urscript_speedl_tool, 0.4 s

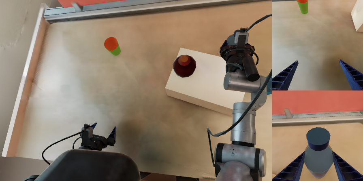R 250 834 478, 10 42 90, 99 1 -11, 64. L -368 870 121, 21 55 81, 97 -3 -22, 103. Camera 993, -23 92 31, 97 24 0

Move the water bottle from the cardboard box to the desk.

speedl(in_tool([-0.019, -0.002, 0.003, 0.00, 0.00, 0.00]), a=5) # right
rq_move(198) # right
speedl(in_tool([0.000, 0.000, 0.000, 0.00, 0.00, 0.00]), a=5) # left
rq_move(0) # left
